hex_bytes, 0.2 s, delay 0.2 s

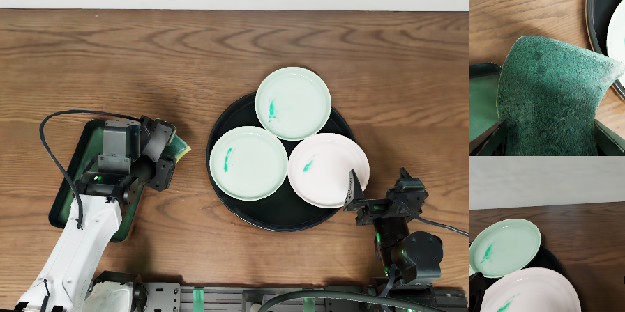R 271 726 209, -6 16 99, 100 5 5, 96. L -163 789 267, 23 83 50, 91 0 -41, 54. Camera 899, -1 95 32, 100 1 0

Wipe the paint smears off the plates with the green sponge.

8008008008008008000008DA8EB8C369E807A0E9DD
